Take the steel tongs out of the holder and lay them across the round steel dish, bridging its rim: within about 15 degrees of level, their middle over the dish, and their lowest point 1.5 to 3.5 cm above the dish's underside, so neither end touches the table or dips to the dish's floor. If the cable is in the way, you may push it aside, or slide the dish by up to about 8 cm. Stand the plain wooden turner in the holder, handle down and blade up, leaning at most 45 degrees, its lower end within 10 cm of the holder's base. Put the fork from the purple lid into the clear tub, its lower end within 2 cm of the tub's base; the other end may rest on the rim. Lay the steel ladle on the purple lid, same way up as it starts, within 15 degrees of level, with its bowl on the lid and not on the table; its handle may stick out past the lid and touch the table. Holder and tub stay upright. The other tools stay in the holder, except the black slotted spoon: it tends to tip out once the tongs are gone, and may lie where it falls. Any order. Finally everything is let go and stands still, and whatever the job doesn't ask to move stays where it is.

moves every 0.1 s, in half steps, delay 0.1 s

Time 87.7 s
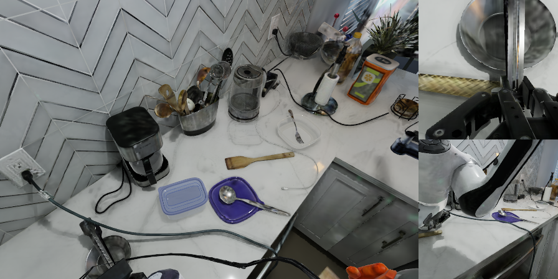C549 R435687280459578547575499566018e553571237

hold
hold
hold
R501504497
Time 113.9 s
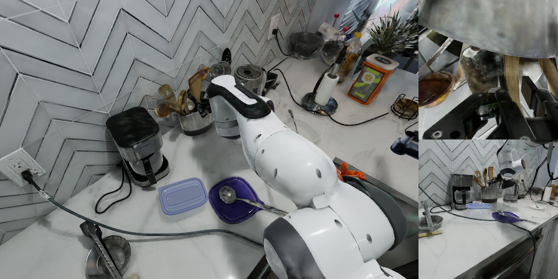C549 R487648431438544565434517427024e547592281

R505518483498504494490
R505518483498504494490
R507518485
R508516486
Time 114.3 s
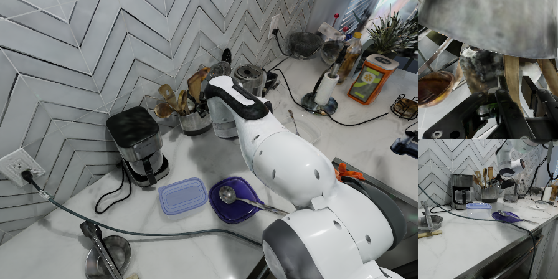C549 R486648430440545567433518428024e547591281

R508516488
R505516492
R503514497
R502514499
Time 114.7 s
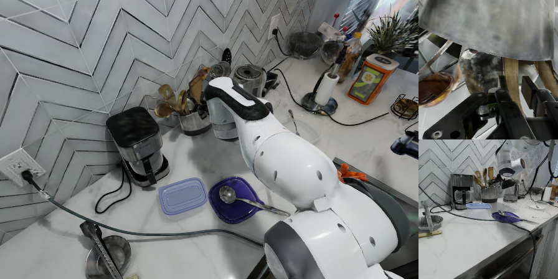C549 R487648429441546567433519428024e547590279

R500512500
R500512500
R500512500
R500512500
R498512501
R498512501
R498512501
R499512503
R499512503
R497508503498498501524
R497504503498498501524
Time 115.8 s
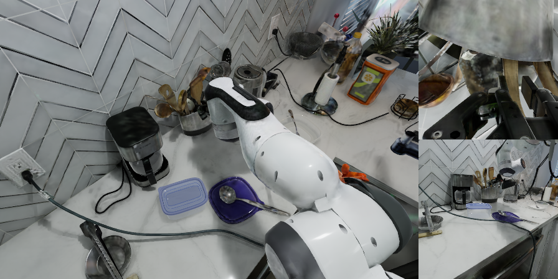C549 R488648428441546567433519428024e547590279

R497504503498498501524
R495494508500498500518
R492476514503498501510
R491468516
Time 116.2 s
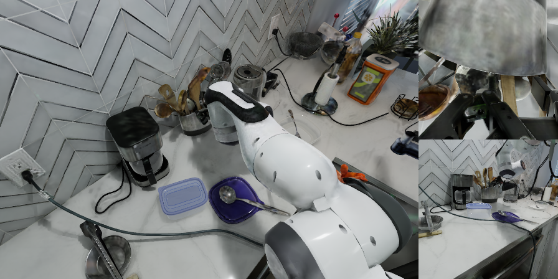C549 R488653427442548565433517428047e547590279

R492466518
R494466517
R494468517
R493474515
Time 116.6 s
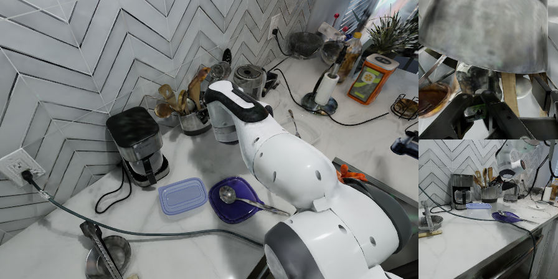C549 R488651427441547566434519428048e547590279

R493486511
R494496507
R498504505
R500508504
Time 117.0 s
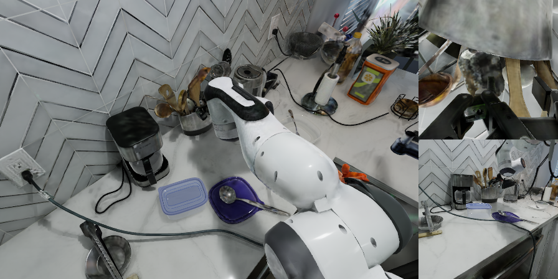C549 R487648428441546566434518427048e547590279

R500508504
R500504504
hold
hold
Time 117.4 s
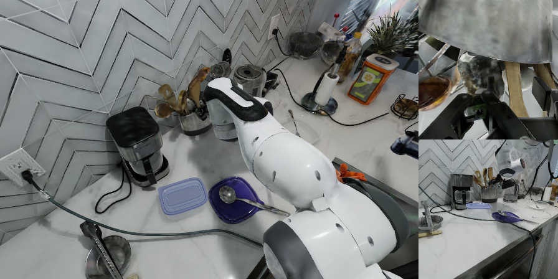C549 R487649429441547566434518427048e546591280

hold
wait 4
R514486486e510484486
R542458457e530452455
R568434424e552424423
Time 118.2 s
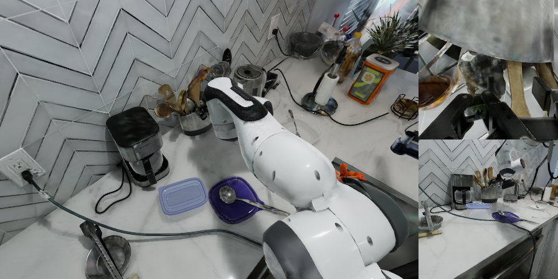C549 R488648429441546566433519428048e548589278

R572432407e560416409
R555450413e552428421
R533478428
R514502446
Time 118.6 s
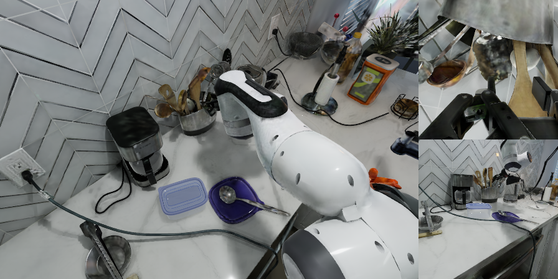C549 R496637423441545567432518429048e552583272

R507514461
R503514469
R502508471
R502502476
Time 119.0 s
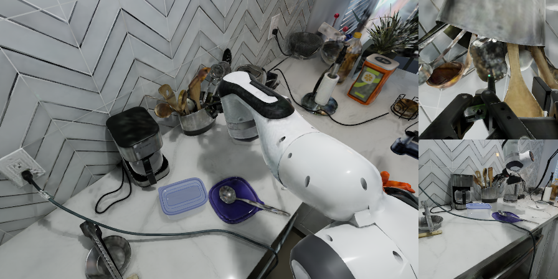C549 R497640420441546566433517428048e553581270

R501496480
R500496489
R500496496
hold
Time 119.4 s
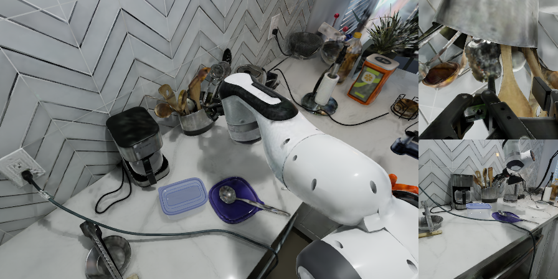C549 R497639417441547565434518427048e554580268

R500502504
R500502506
R500502506
R500502506
R500502506
R500502506
R500502506
R500502506
R500502506
R500500506
R500498506
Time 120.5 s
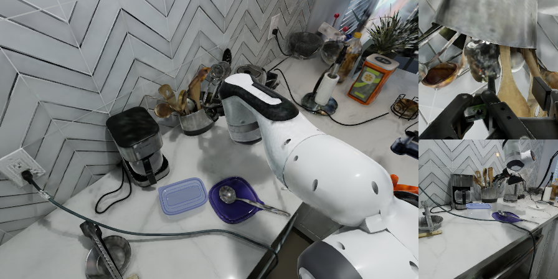C549 R497640417441547565434518427048e554580268

R500496504
R498496505
R498496505
R498496505
R499498503
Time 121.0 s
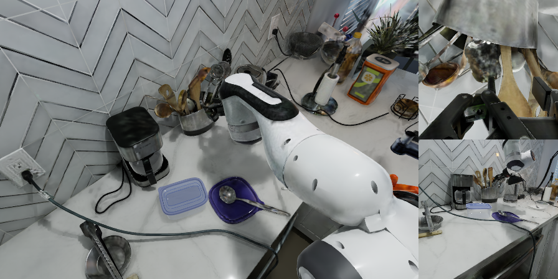C549 R497639418441547566434518427048e554580268

hold
hold
hold
hold
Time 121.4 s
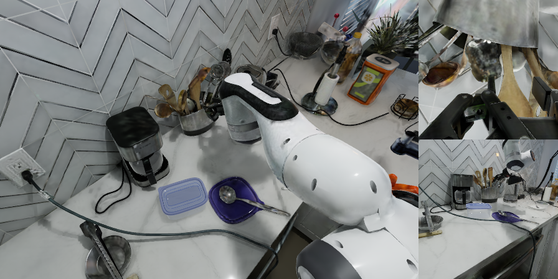C549 R497639418441547566434518427048e554580268

done
